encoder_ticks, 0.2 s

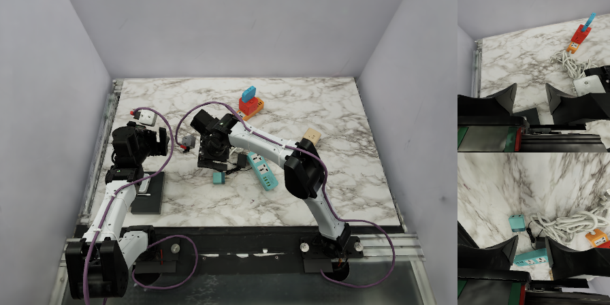R joints 53 129 114 -60 -3 -35, 296 69 83, 10 25 -96, 99 -7 9, 65. L joints 1 58 34 4 15 5, 339 276 183, 91 -22 -35, -24 -97 0, 68. Camera -168 41 960, 49 -1 -87, -1 -100 0
2648,3511,3348,1366,2009,1655,65,2059,2706,2430,2091,2214,2103,68

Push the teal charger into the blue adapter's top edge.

2685,3581,3441,1231,2042,1670,64,2059,2706,2430,2091,2214,2103,68
